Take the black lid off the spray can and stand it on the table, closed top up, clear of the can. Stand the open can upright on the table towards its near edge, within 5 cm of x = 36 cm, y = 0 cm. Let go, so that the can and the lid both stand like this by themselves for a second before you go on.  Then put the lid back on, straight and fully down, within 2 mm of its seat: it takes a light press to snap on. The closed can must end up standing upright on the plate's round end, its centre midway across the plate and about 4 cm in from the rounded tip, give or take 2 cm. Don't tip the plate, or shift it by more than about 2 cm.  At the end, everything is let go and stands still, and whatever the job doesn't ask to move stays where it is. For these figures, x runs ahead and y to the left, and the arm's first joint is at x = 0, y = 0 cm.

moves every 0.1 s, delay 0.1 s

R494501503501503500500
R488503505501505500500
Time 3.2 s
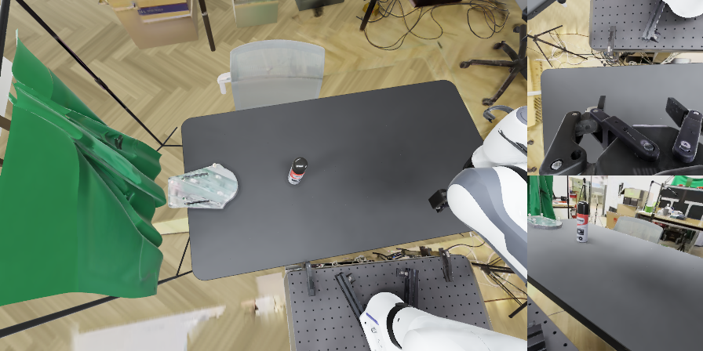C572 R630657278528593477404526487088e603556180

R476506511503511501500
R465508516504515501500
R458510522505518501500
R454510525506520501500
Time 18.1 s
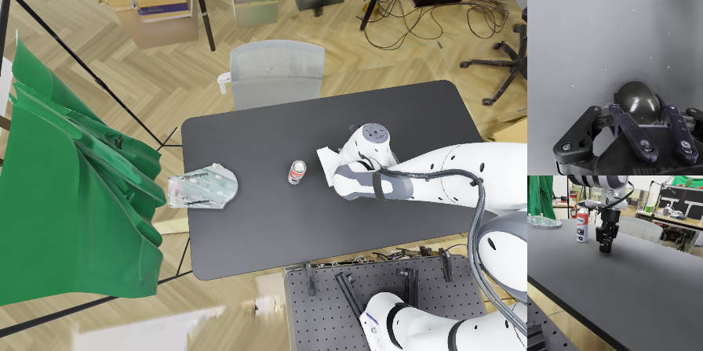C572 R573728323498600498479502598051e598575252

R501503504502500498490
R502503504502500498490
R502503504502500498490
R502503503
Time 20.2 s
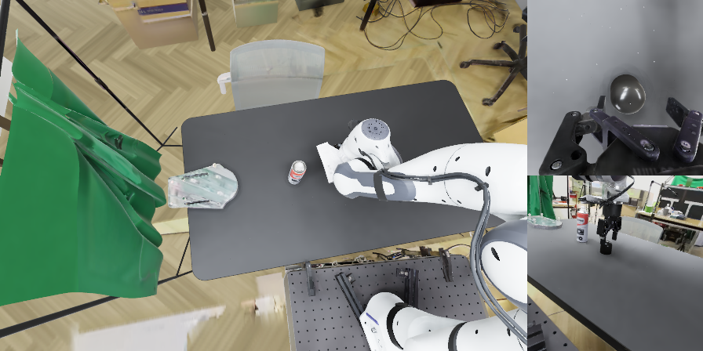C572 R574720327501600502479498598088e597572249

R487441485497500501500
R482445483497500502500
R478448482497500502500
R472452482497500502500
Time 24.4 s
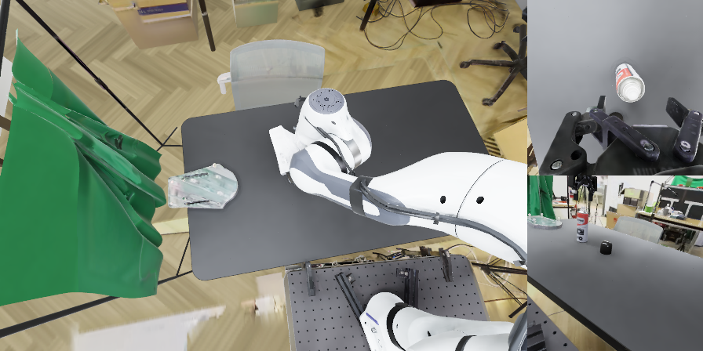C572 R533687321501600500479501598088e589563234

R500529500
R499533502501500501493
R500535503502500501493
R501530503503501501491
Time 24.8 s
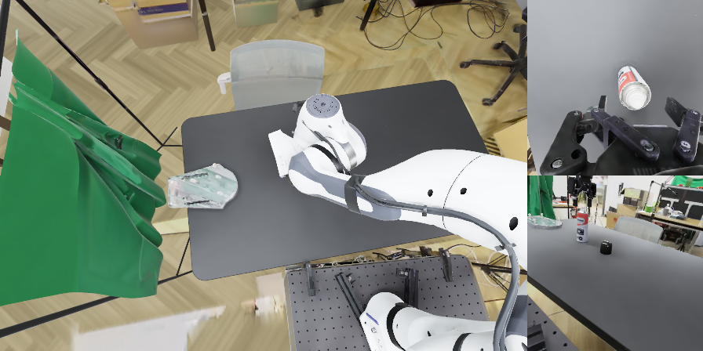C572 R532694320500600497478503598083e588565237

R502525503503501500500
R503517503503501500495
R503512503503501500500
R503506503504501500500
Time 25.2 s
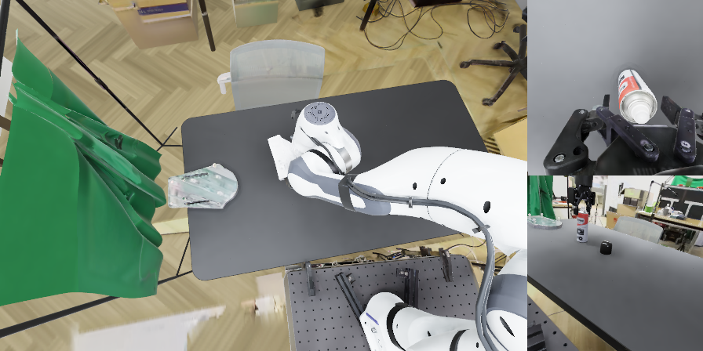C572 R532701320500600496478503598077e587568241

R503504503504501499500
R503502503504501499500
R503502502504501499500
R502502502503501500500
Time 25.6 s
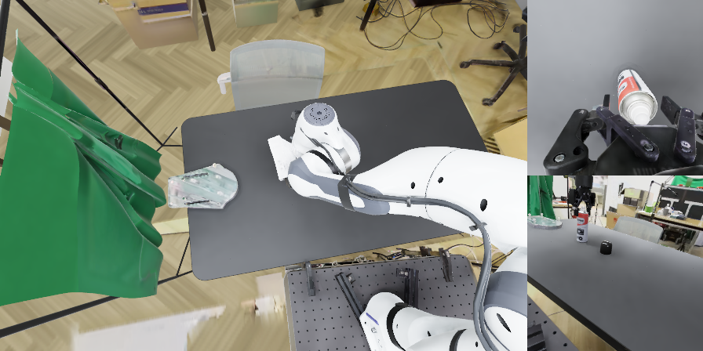C572 R532702320500600497478503598076e587568242

R502502502503501500500
R502502501503501500460
R502502499502501499460
R501500498501500499460
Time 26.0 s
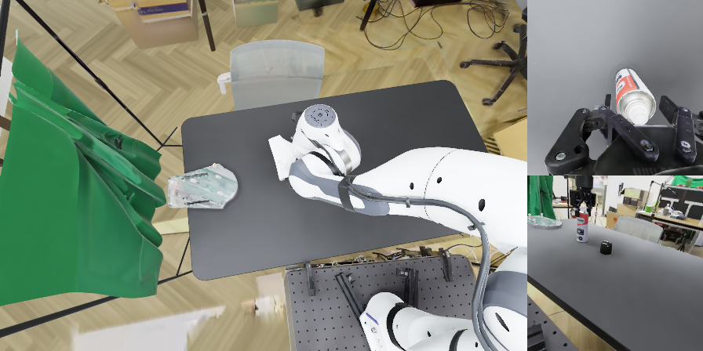C572 R532702321500600499479501598068e587568242

R501498498500500500460
R501497500500500500460
R501497500500500500460
R501490500500500500460
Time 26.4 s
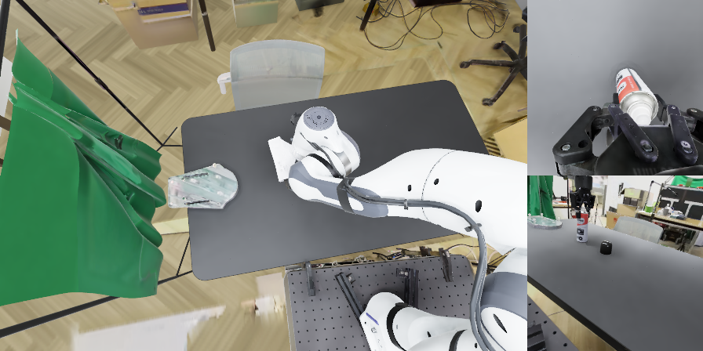C572 R532703321500600500479500598053e586568241

R501483500500500500460
R506473497
R511464493
R525467484
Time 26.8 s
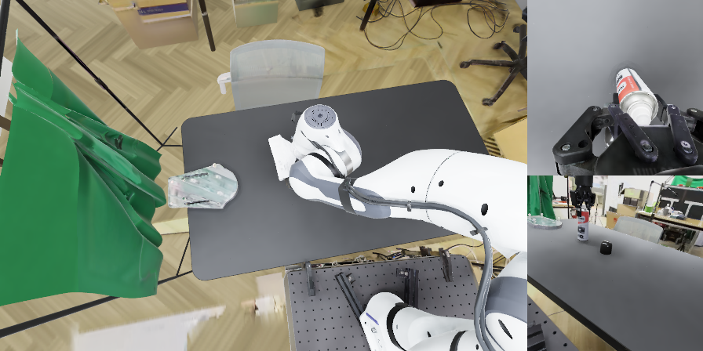C572 R533700322500600501479499598053e587567239

R536472477
R533482478
R537489475497499501490
R538493474497499501490
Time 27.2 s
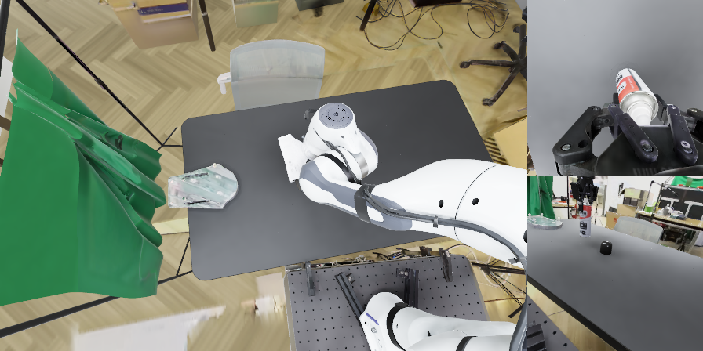C572 R541693318501600502480498598053e590562232

R535494476498499502490
R537494477
R538494477
R535494478
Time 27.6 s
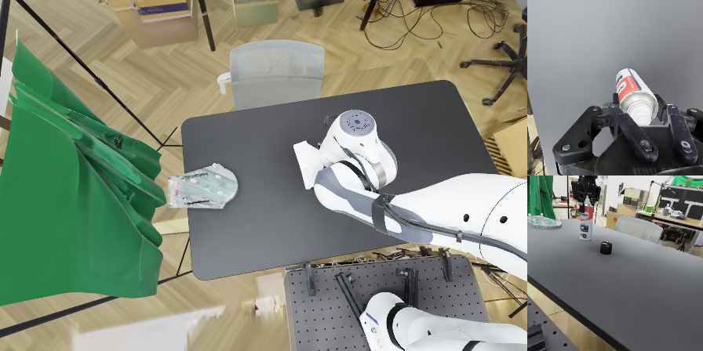C572 R552693312502600500480500598053e593559225

R537493478
R538493477
R534493480
R536493479
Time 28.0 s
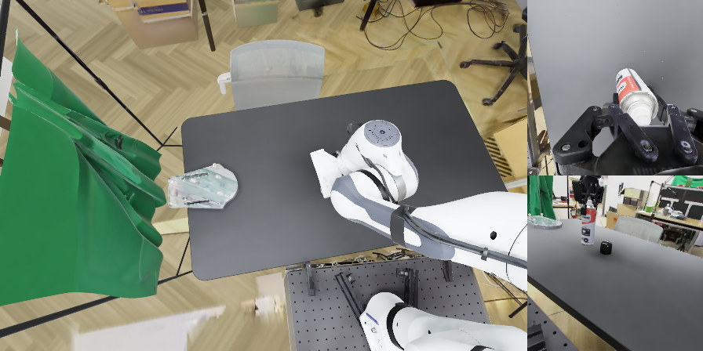C572 R564693306502600500480501598053e596557218

R538493479
R534494481
R536494480
R537494480
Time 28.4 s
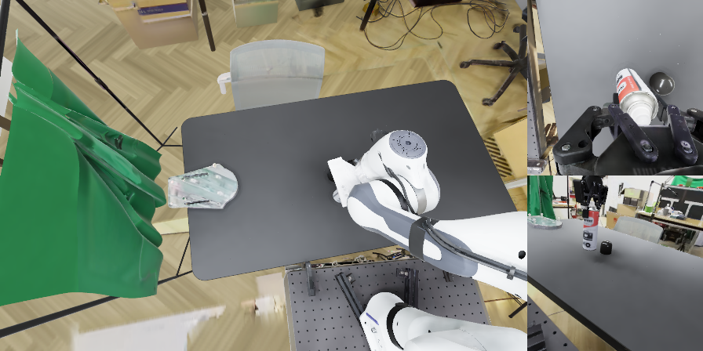C572 R575693299502600499480501598053e598555210

R534493482
R536494482
R537494482
R531494485
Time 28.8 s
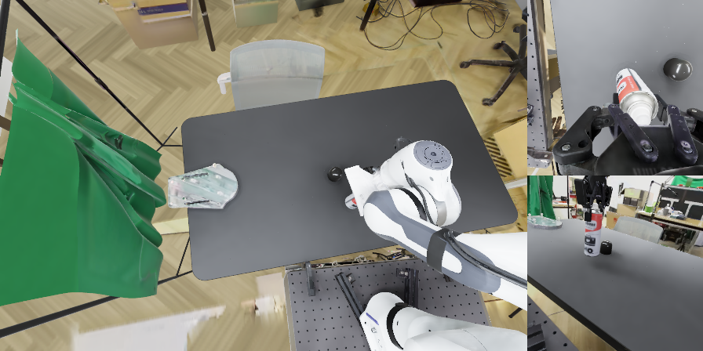C572 R586693293502600499480501598053e600554204

R526501488
R520506491
R516509493
R512511497
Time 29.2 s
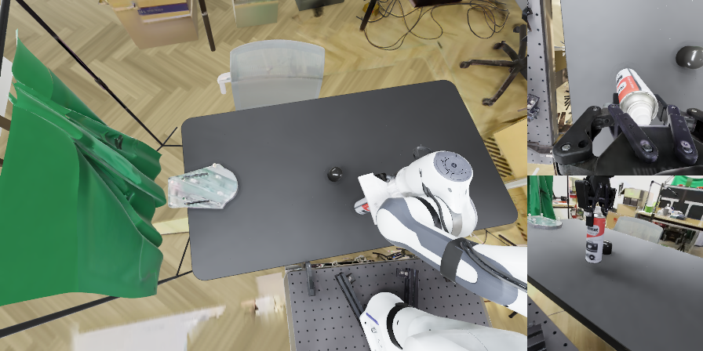C572 R594695289501600499480501598053e602554199

R508511501
R505510504
R503510505
R503510506
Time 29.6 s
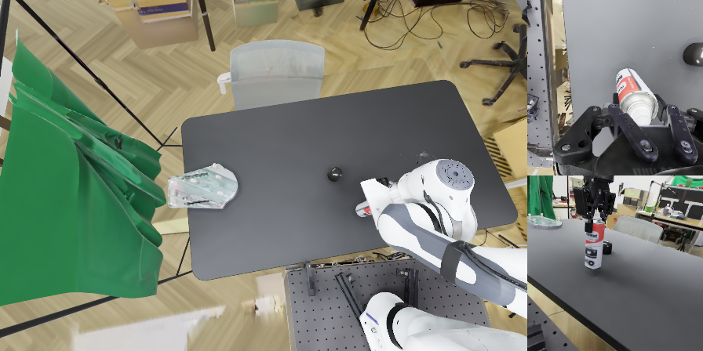C572 R596698287501600500480500598053e602554200

R503510506
R503510507
R503510507
R503507507
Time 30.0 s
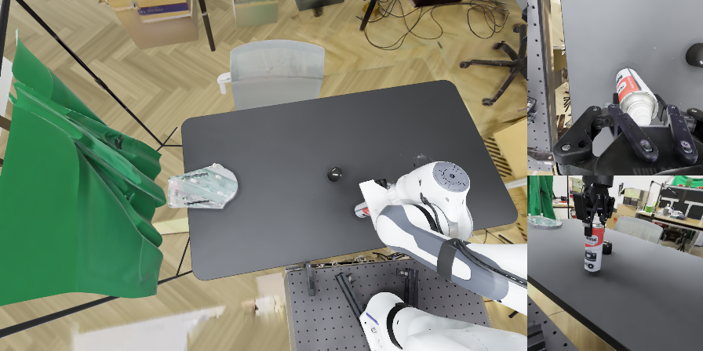C572 R596700287501600500480500598053e602554203

R503505507
R503502507
R503501507
R503500507
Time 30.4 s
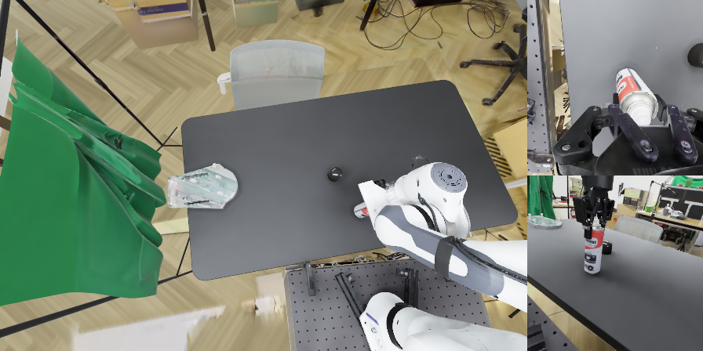C572 R596702287501600500480500598053e602554205

R503500507
R502500507
R500500506
R498501505
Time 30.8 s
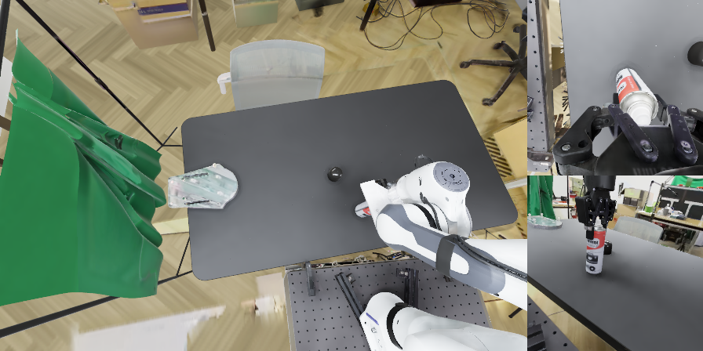C572 R597702287500600500479500598053e602554205

R497501503
R497500501
hold
hold
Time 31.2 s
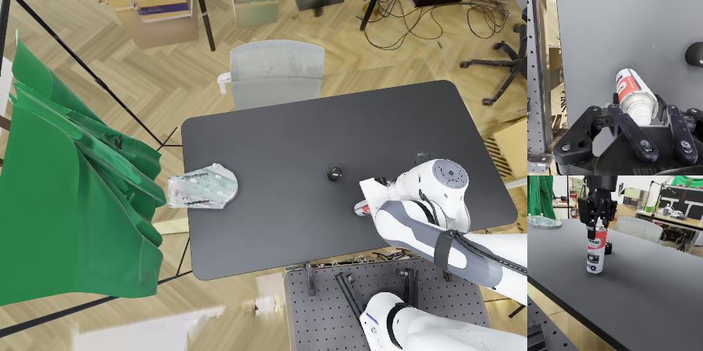C572 R597702289500600500479500598053e602554207

R501499498
R501499498
R501499498
R500499498
R500499498
R500499498
R500499498
R500499498
R500499498
R500499498
R500499498
R500499498
R500499498500500500535
R500500498500500500535
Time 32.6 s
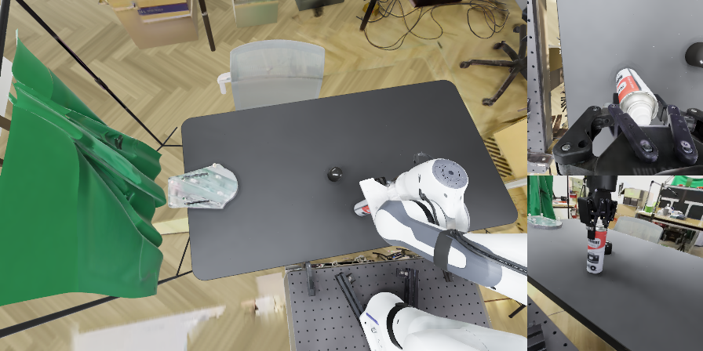C572 R597702289500600500479500598053e602554207

R500499499500500500535
R500500498500500500527
R500494498499500500518
R500488498499500500510
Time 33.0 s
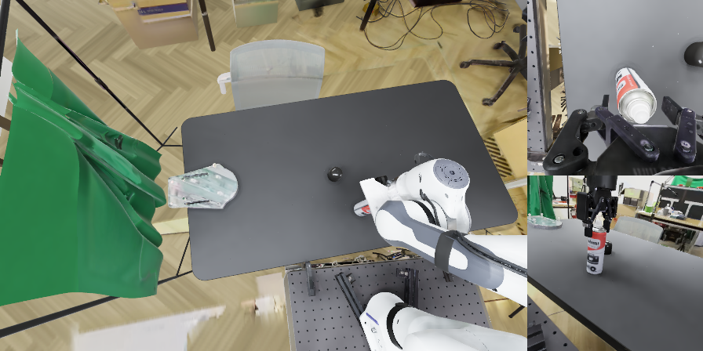C572 R597701289500600500479500598083e602554205

R500474500
R499463502
R495459509
R491459515
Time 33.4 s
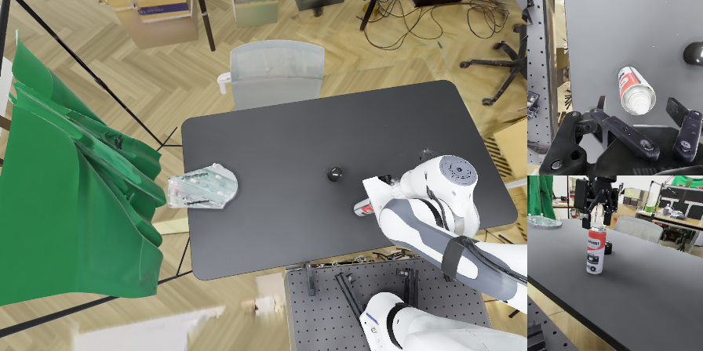C572 R597695288500600499479501598088e602554199

R483471526
R476483535
R479495531
R476503535
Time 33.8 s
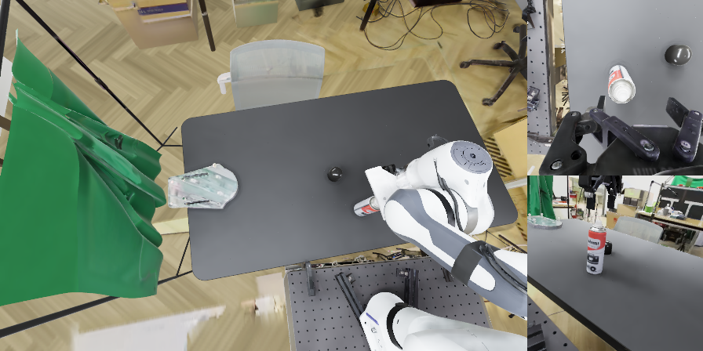C572 R594685293500600502478499598088e601554194

R474507540
R478508535
R476508539
R474509542
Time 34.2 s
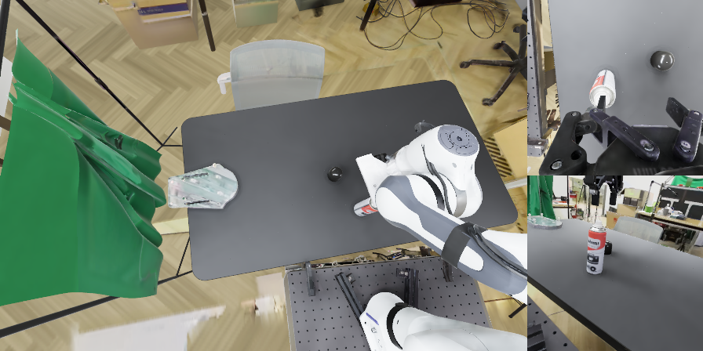C572 R588684301500600502478498598088e600554201

R479508536
R477512539
R476517542
R481517536
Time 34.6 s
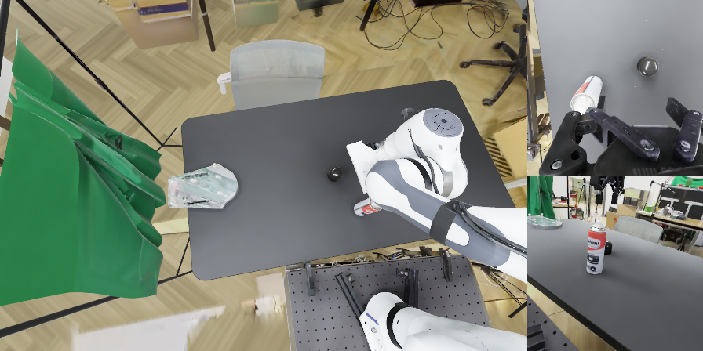C572 R582683310498600501478498598088e600555210

R482527536
R484535536
R488532530
R489541528
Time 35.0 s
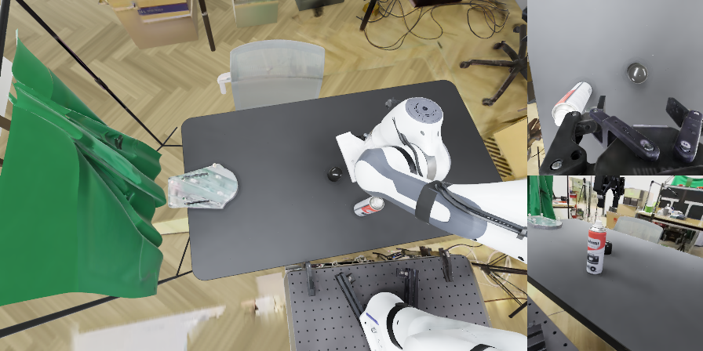C572 R577687317498600500479500598088e599557219

R491548525
R493543521
R495545517
R497543515
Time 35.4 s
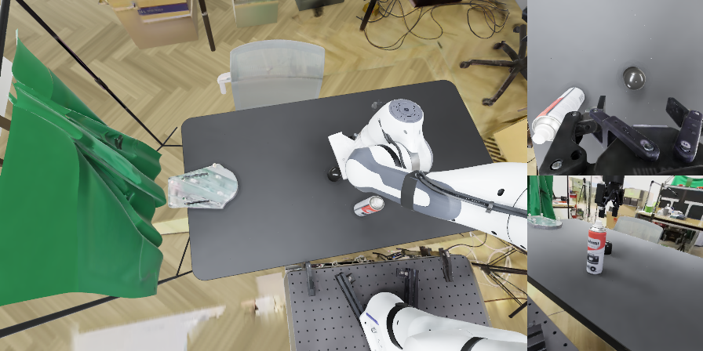C572 R575696320498600498479501598088e598560229

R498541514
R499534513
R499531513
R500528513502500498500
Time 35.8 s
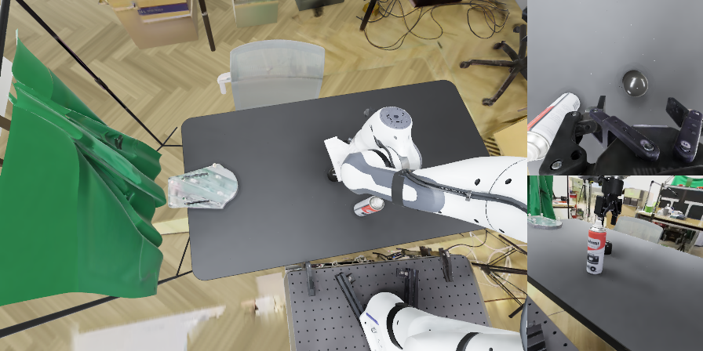C572 R574705321498600498479502598088e598563235

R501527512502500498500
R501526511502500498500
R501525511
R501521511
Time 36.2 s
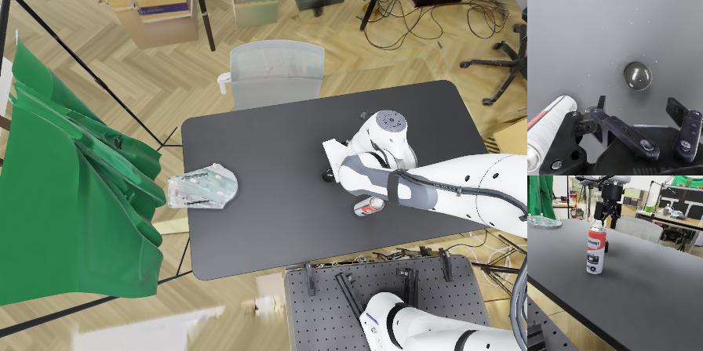C572 R574709321498600498478502598088e598565238

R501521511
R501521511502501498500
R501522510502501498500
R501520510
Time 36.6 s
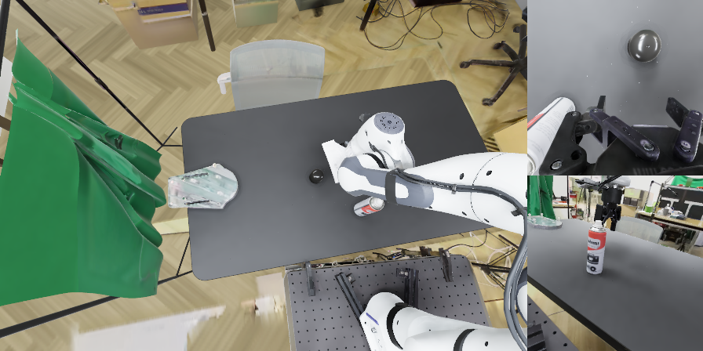C572 R574711321498600498479501598088e598566240

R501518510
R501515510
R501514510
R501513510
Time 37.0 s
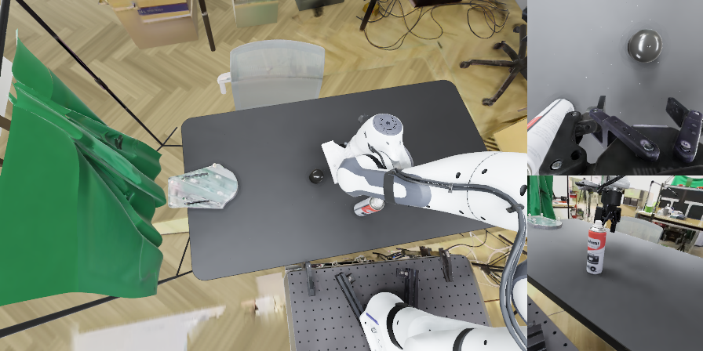C572 R574712321498600498479501598088e597566241

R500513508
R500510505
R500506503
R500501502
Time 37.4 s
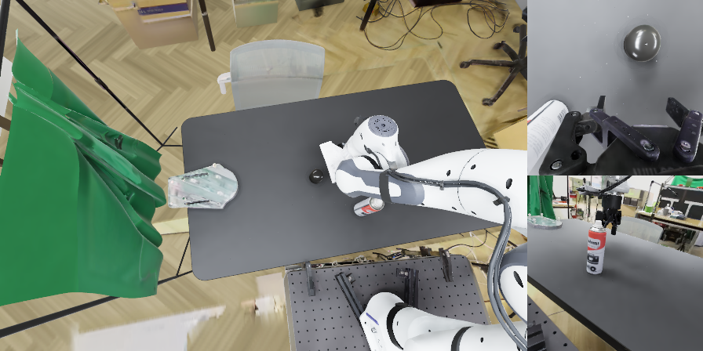C572 R574716323500600500479500598088e597568244

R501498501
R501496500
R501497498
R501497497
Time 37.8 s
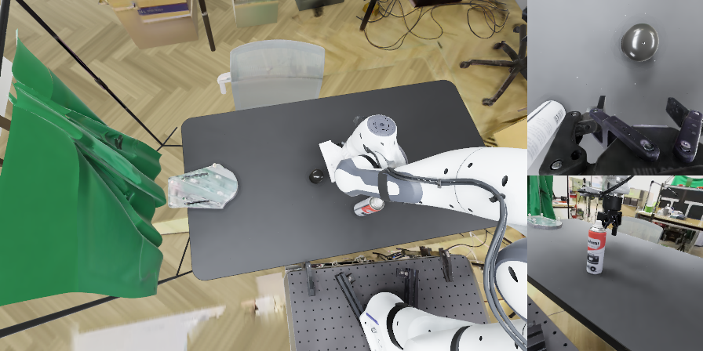C572 R574716324500600500479500598088e597569245

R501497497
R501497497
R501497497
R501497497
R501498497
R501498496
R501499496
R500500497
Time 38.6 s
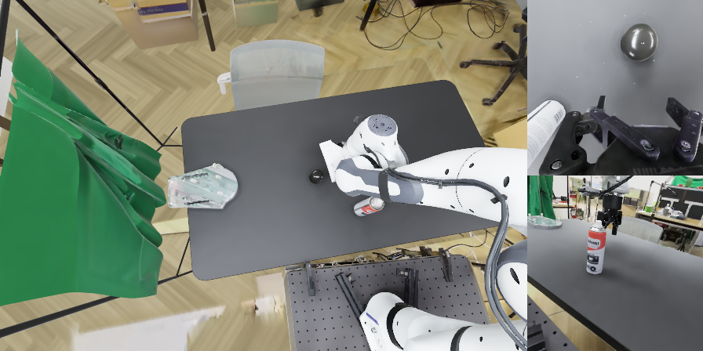C572 R574716324500600500479500598088e597569244

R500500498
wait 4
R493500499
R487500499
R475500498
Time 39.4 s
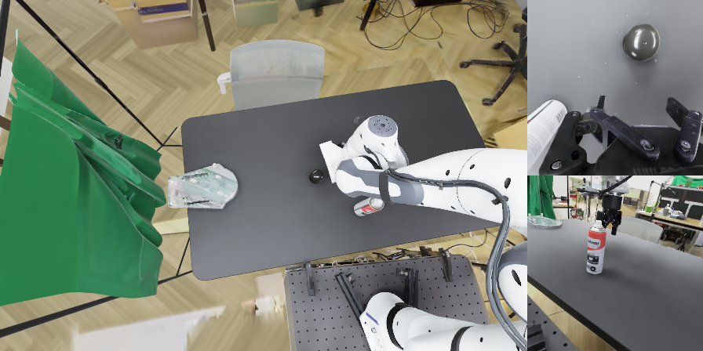C572 R574716324500600500479500598088e596568244

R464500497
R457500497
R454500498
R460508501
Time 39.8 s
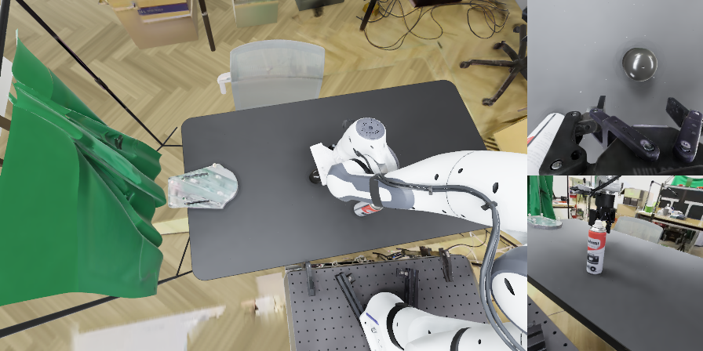C572 R564715321500600500479500598088e593568244

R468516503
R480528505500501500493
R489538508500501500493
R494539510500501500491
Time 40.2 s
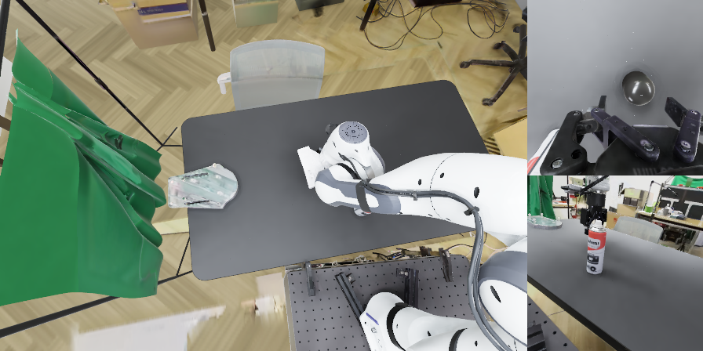C572 R556717319500600499479501598083e590570244

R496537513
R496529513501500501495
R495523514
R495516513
